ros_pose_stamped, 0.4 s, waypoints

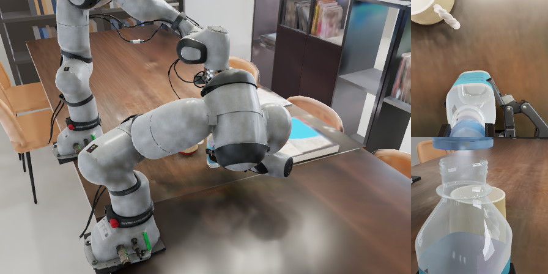R 402 -81 78, -26 93 -24, 96 27 0, 58. L 406 -85 192, -1 0 -100, 97 -23 -1, 30. Camera -182 -1075 838, 41 75 -52, 88 -48 0
right_pose: {position: {x: 0.4023, y: -0.0812, z: 0.0778}, orientation: {x: -0.477, y: -0.626, z: -0.372, w: 0.492}}
right_gripper: {position: 0.0584}
left_pose: {position: {x: 0.4061, y: -0.0854, z: 0.1921}, orientation: {x: -0.783, y: -0.622, z: 0.004, w: 0.004}}
left_gripper: {position: 0.0299}

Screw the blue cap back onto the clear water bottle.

right_pose: {position: {x: 0.4020, y: -0.0835, z: 0.0730}, orientation: {x: -0.483, y: -0.628, z: -0.369, w: 0.486}}
right_gripper: {position: 0.0200}
left_pose: {position: {x: 0.4045, y: -0.0803, z: 0.1829}, orientation: {x: -0.782, y: -0.623, z: 0.000, w: -0.004}}
left_gripper: {position: 0.0003}
